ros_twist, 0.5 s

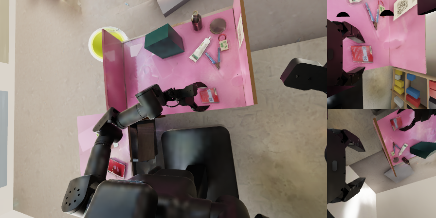R 412 -497 331, 60 -7 -80, 72 -39 58, 100. L 354 -189 18, -1 -64 -77, -100 1 1, 94. Camera 273 -237 853, 5 34 -94, -11 -93 -35

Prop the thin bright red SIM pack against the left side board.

right_twist: {linear: {x: 0.000, y: 0.000, z: 0.000}, angular: {x: 0.00, y: 0.00, z: 0.00}}
right_gripper: {position: 0.100}
left_twist: {linear: {x: 0.000, y: -0.010, z: -0.010}, angular: {x: 0.00, y: -0.01, z: 0.00}}
left_gripper: {position: 0.090}
